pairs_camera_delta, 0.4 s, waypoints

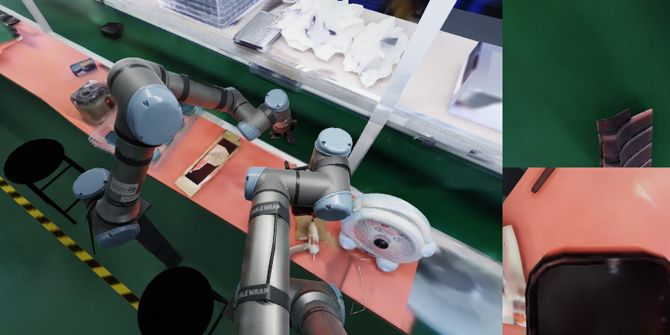R 183 114 834, 1 55 84, -11 -83 54, 69. L 146 -143 1151, 21 25 95, 89 -44 -8, 9. Camera 944, -1 -55 -84

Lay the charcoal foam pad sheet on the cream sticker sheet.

R: position x=+0 y=+0 z=+0 rotation rx=-0.1 ry=+0.4 rz=+0.6 grip=-40 | L: position x=-54 y=-5 z=-75 rotation rx=-2.7 ry=-1.5 rz=+1.0 grip=-9
